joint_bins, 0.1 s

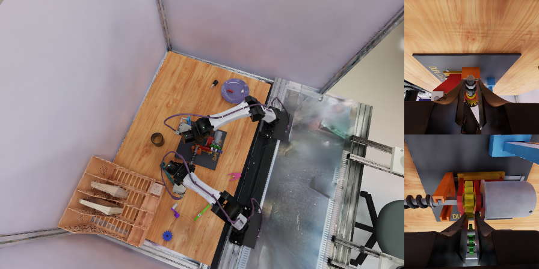R joints 40 126 116 -71 8 38, 335 -24 103, 21 -1 -98, 2 -100 1, 12. L joints -18 110 84 -58 14 -109, 349 117 82, 1 -25 -97, 100 2 0, 16. Camera 214 303 1349, 10 -28 -95, -94 -34 0

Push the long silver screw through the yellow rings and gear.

128 128 128 128 128 128 0 128 128 128 128 128 128 0
